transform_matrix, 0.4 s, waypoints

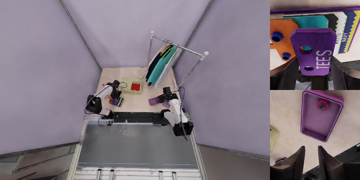R 166 -243 112, 33 12 -94, -86 -38 -35, 24. L 196 249 75, 2 2 -100, -33 -94 -3, 54. Camera -164 -15 962, 47 3 -88, 1 -100 -3
right matrix: 0.396 -0.858 0.326 0.166 -0.918 -0.379 0.117 -0.243 0.024 -0.346 -0.938 0.112; gripper: 0.024
left matrix: 0.942 -0.334 0.021 0.196 -0.334 -0.942 0.023 0.249 0.012 -0.029 -1.000 0.075; gripper: 0.054

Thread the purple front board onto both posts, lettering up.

right matrix: 0.031 -0.999 0.027 0.189 -1.000 -0.031 0.008 -0.270 -0.007 -0.028 -1.000 0.064
left matrix: 0.945 -0.326 0.003 0.194 -0.326 -0.944 0.050 0.253 -0.014 -0.049 -0.999 0.077; gripper: 0.040
